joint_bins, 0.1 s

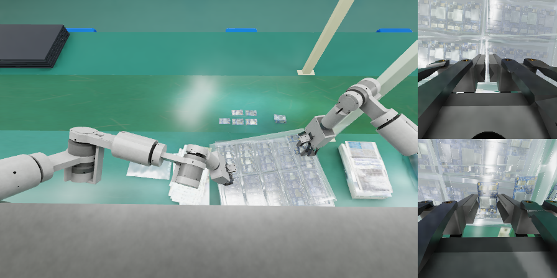R joints 118 -57 -114 -86 46 95 -64, 476 -403 84, 1 -1 -100, 98 19 1, 33. L joints 44 100 -5 -77 -33 65 -27, 342 -77 89, 7 -34 -94, -98 -19 0, 6. Torso joints 10. Base. Camera 107 2 898, 46 1 -89, 1 -100 -1

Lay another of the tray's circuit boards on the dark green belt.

129 130 130 124 130 133 130 91 128 128 128 128 128 128 128 0 128 128 128 128
